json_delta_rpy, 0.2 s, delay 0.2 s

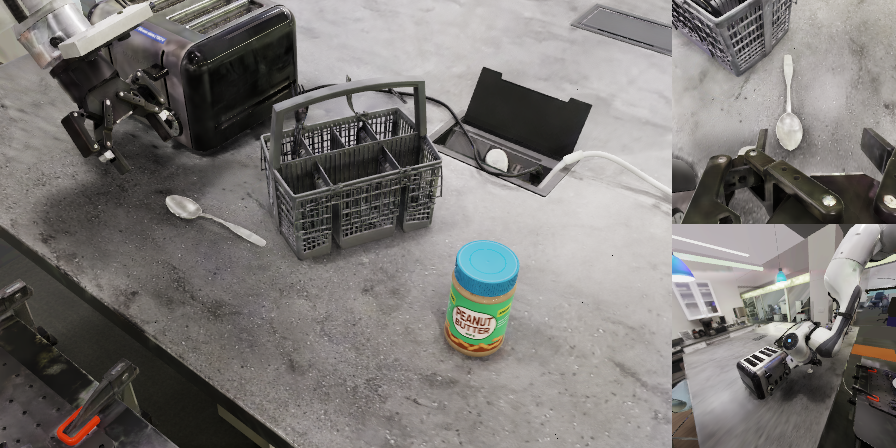R 452 106 103, 9 -64 -76, -99 -15 1, 88. Camera -40 -599 699, 60 46 -66, 61 -79 0

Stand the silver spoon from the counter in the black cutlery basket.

{"arm": {"position": {"x": 0.7, "y": -0.3, "z": -2.3}}}
